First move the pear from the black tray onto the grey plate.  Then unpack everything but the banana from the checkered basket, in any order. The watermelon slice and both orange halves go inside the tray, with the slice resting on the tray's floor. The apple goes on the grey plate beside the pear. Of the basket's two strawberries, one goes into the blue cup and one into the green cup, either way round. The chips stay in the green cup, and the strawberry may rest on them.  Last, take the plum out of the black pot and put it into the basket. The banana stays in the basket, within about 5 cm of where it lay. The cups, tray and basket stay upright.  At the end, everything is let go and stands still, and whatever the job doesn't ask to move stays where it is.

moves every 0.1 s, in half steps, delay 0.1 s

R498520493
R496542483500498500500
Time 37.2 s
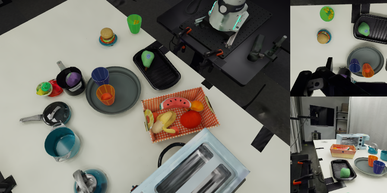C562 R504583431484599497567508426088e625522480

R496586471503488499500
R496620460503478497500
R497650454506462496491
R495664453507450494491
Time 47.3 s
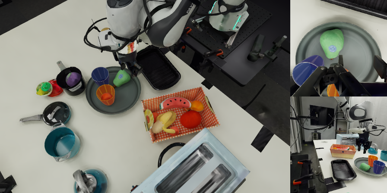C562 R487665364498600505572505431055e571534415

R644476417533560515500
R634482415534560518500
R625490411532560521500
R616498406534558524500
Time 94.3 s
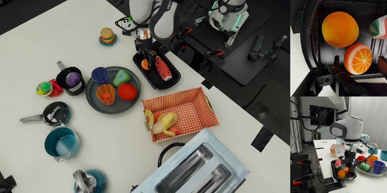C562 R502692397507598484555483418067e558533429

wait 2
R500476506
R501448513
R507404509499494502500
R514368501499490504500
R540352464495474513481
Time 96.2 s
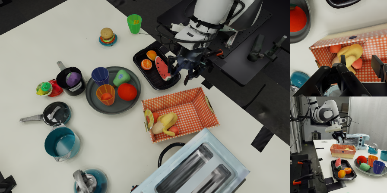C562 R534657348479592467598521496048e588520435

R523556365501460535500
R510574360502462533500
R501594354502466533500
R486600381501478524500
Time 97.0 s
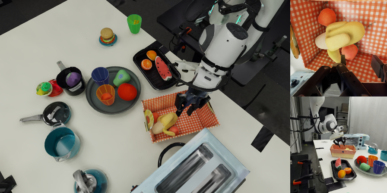C562 R538674324470588464589540522048e594535405

R497512469
R499508474
R501510477
R501512481
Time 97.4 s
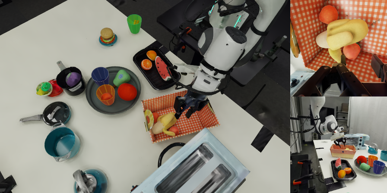C562 R537675322469588463589541522048e594537402

R500512485
R499508491
R500504496
hold
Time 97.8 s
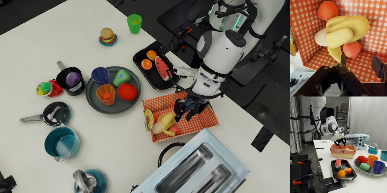C562 R537677320469587462589541522048e594539401

hold
R501496503
R501496503
R501496503
R501496503
R501496503
R501496503
R501496503
R494516493497500501500
R485534483497500503500
R476558473496500505500
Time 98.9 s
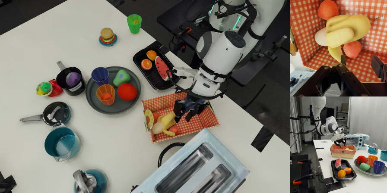C562 R537677319469587462588541522048e594540399

R469582464496502505500
R468588462
R468584460
R474568466
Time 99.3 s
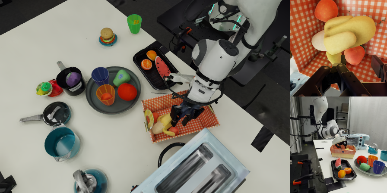C562 R534685316468586461588542521048e592547394

R479552470
R485534477
R491522484
R494514489
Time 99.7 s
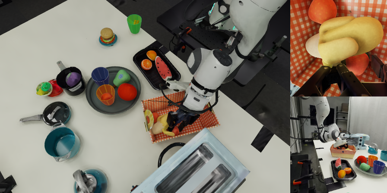C562 R532692314467586461588543521048e590553390

R495510491
R495510491
R497510492
R497510492
R498508495
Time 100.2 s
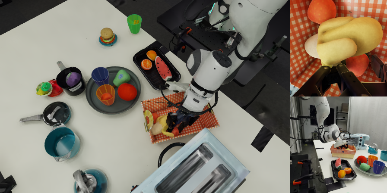C562 R531692313467586460588543520048e590554389

R497506497
hold
hold
hold
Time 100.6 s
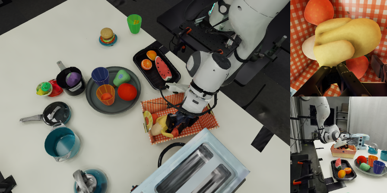C562 R531694312467585460588543520048e590556388

hold
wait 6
R501498503500498500460
R501498503500498500460
R501498503500500500460
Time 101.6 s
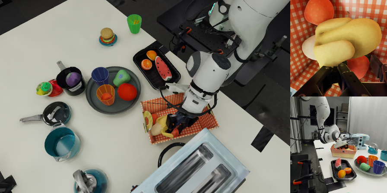C562 R531694312467585460588544520045e590556388

R501498503500500500465
R501498503500500500468
R501500503500500500468
R501500503500500500468
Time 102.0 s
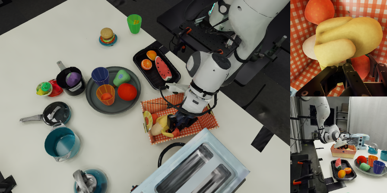C562 R531693312467585460588544520032e590555388

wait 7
R509476510
R516454515
R528412522
R541378527
R548356536
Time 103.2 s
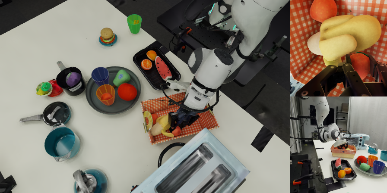C562 R531690313466585459587544520032e591553390

R552346548505502498490
R539356582509502495490
R525368613509502493490
R502392644513500488490
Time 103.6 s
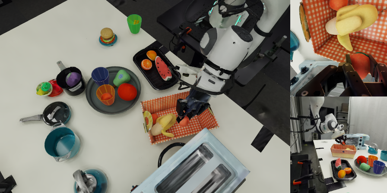C562 R536669315465583458586547520032e599537402

R488412656514498486490
R496442625512498485490
R501454597510496487490
R507472582510494487490
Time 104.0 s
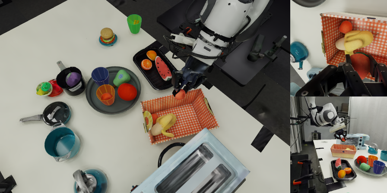C562 R531653337466587463588543521032e596523425

R510482568510494485490
R496482571510498487490
R488482558506502490490e397492627
R459468587506504491490e383506680
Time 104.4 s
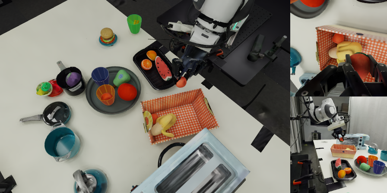C562 R533652348472590468589537528032e589519440

R433454618506504491490
R419448642506504490490
R418446655507502488490
R422450661508498486490
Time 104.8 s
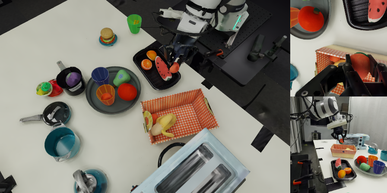C562 R526651366476594475591531529032e576520464

R423456663507498488490
R423466665509498488490e527572684
R422474667511498489490e543564648
R419484670513498490490
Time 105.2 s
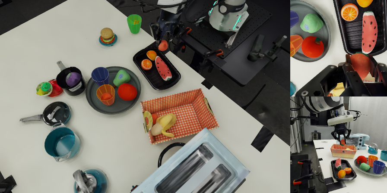C562 R516648390484597480592522533032e574529494

R415492673515500489490
R410502675517502489490
R402506679519502490490
R400516680519502490490
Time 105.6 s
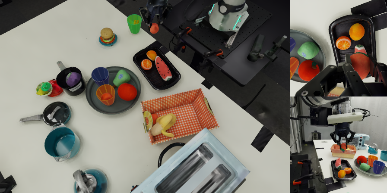C562 R509648411491599486592514537032e580535507

R398522684519502490490
R402532681518504492490
R405540678518504492490
R411550661517506496490
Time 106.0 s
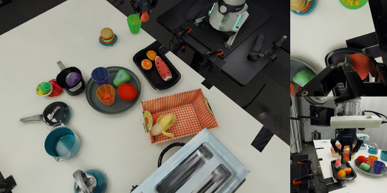C562 R498654436498600492592505540032e581539512

R417558646518504498490
R427562615516504502490
R434560592516504504490
R443548568512504507490
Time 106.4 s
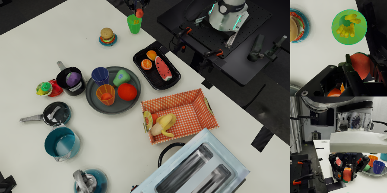C562 R492665452503600495592499540032e577542514

R449538553510506508490
R454518546510506508490
R455504545509508510490
R453494544509508510490
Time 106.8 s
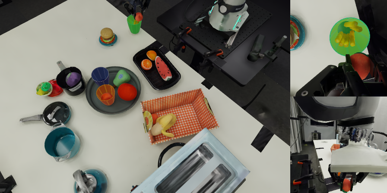C562 R492672454505600496591498541032e573545514

R453492544509508510490
R453492544509508510490
R453492544509508510490
R462492537510508508490
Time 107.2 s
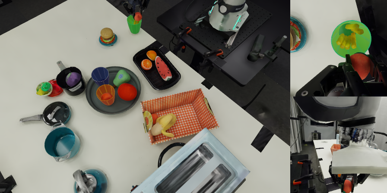C562 R490672456503600497591499541032e573545514

R476496523507508505490
R489498511506504502490
R499498504
hold
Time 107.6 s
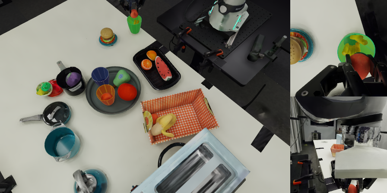C562 R485671459500600499592500538032e573545514

R503500503
R504500506
R504500506
R505500504
